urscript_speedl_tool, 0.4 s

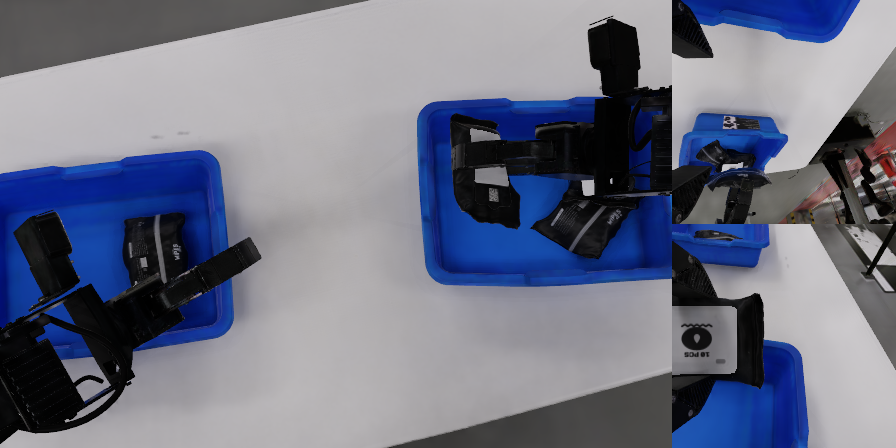R 163 911 342, -62 76 20, 78 61 13, 64. L -107 873 218, 63 54 56, 60 -79 8, 91. Camera 1060, 0 96 28, 100 0 0

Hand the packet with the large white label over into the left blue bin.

speedl(in_tool([-0.027, -0.127, 0.043, 0.71, 0.01, 0.22]), a=5) # right
rq_move(115) # right
speedl(in_tool([-0.033, 0.087, 0.070, -0.63, -0.02, -0.33]), a=5) # left
rq_move(28) # left
